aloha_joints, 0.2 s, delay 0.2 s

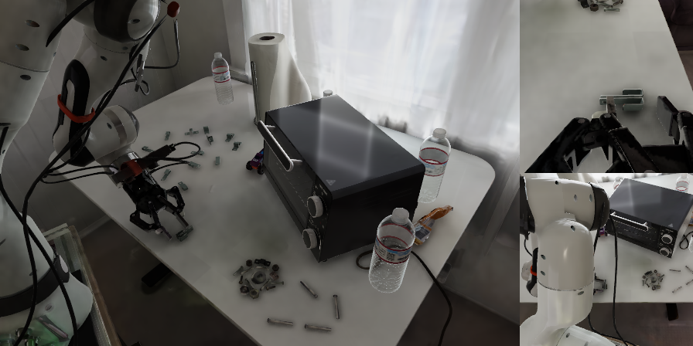R joints 0 41 45 -144 -73 97 7, 271 99 17, 24 -79 -57, -96 -29 0, 46. Camera 190 -541 647, 35 70 -62, 86 -51 -9
[0.002, 0.716, 0.783, -2.518, -1.279, 1.694, 0.124, 0.53]

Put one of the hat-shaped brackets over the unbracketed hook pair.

[-0.017, 0.661, 0.866, -2.512, -1.199, 1.683, 0.111, 0.53]
